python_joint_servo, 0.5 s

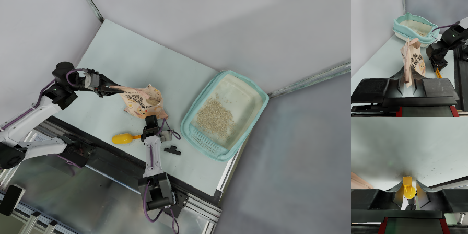R joints 39 114 69 -46 -14 97, 221 -30 12, -16 17 -97, -85 -53 4, 35. L joints -6 87 61 7 58 17, 388 130 254, 42 -89 -18, -91 -42 -1, 15. Camera 313 -176 907, 11 4 -99, 44 -90 1
right.servo_j([0.680, 1.997, 1.208, -0.798, -0.240, 1.699])
right.gripper.move(0.035)
left.servo_j([-0.109, 1.522, 1.062, 0.115, 1.007, 0.304])
left.gripper.move(0.015)

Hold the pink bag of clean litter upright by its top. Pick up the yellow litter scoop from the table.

right.servo_j([0.589, 2.035, 1.175, -0.712, -0.473, 1.562])
right.gripper.move(0.027)
left.gripper.move(0.000)
